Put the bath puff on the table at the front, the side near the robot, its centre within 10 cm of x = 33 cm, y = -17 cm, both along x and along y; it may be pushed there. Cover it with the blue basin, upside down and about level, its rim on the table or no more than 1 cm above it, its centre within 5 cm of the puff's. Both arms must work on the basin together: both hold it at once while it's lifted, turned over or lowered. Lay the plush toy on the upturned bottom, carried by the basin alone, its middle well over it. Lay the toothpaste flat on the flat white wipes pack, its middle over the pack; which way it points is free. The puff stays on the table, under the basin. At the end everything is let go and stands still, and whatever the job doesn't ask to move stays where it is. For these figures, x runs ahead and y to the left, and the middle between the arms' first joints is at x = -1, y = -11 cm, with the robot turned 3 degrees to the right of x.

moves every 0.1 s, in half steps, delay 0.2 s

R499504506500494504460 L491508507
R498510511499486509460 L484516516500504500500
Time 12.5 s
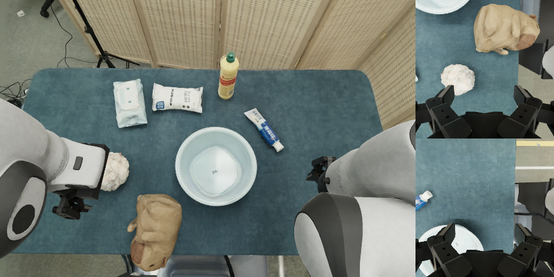C568 R561640272501600498494498400085e555553155 L438640279500600497493497400085e430554164

R496522523500474516462 L464534534501508498500
R492528533501464522471 L452546546499508497500
R491536543503454530480 L437560556500510496500
R491540548506446534489 L435564564500512496500
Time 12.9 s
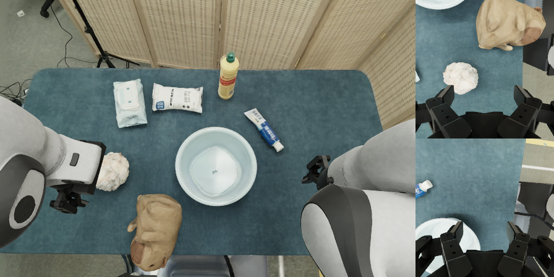C568 R561643274493600498509499400059e558552159 L433645284501600497489498401085e430552169

R491542551509444536500 L434570566502512497500
R489542551514446536500 L436572562501512498500
R489542551518448536500 L440576560501512498500
R490544550520448537500 L439578557499512497500
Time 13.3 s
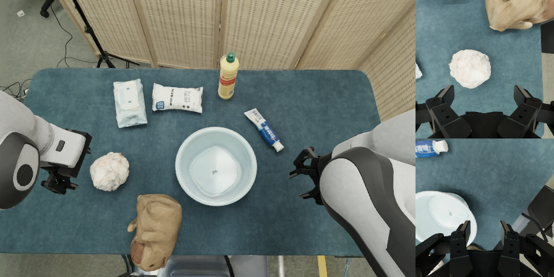C568 R558652284468595496550514414043e565548177 L418661298503600498480499402085e428547191

R489550551523450536500 L446570552500510496500
R490552552525452536500 L454562547502508497500
R490556552530454536500 L471540534501506498500
R490556552532454537500 L481528521
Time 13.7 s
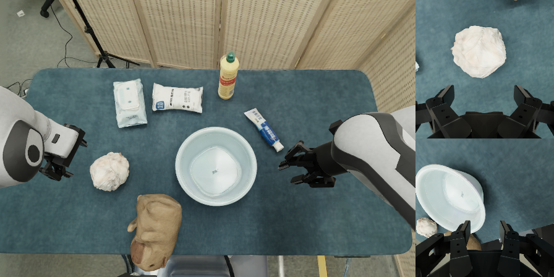C568 R557661292448585495569538439043e566547195 L408675307504600498473499404085e427547210

R492558553536456537500 L493510512
R492558553536458537500 L495502504
R494550545535468532500
R496540539530474527500
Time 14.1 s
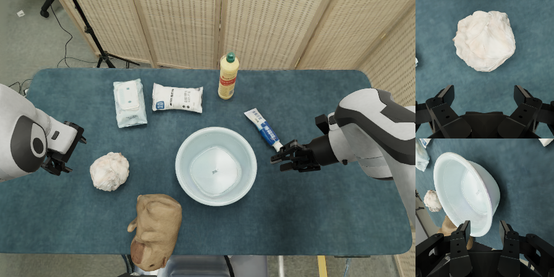C568 R554674303427568494568571481043e560554223 L404679311505600497471499404085e427549218

R495526527521482519500
R496518519513488514500
R498508511508494507500
hold
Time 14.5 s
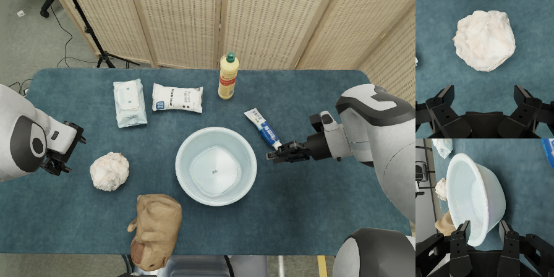C568 R554681309419558493558582503043e559562237 L404679311505600498471499404085e427549218

hold
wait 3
R490508501 L500512500
R480514502 L500526500
R466528503 L498554503
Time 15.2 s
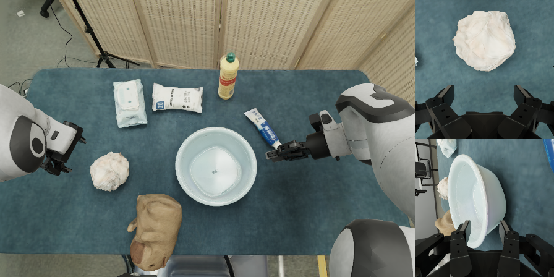C568 R553681309418557493557582505043e559564239 L404680311505600497471499404085e427549219

R458536501 L497572505
R459536499 L497578505
R466528499 L500572504
R479518500501502498460 L501562503
